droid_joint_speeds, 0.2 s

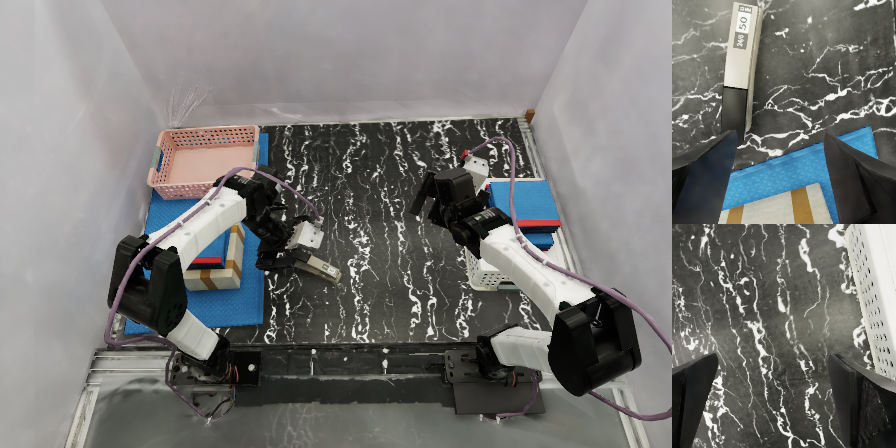R joints 22 69 47 -20 19 37, 323 -208 154, 77 -4 -63, -26 -93 -25, 90. L joints -24 89 67 -66 31 80, 221 138 116, -18 -49 -85, -97 25 6, 68. Camera -200 -12 960, 52 4 -85, 0 -100 -5

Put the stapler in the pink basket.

[0.00, 0.00, 0.00, 0.00, 0.00, 0.00, 0.00, 0.10, 0.34, 0.16, -0.03, 0.27, 0.39, 0.24]
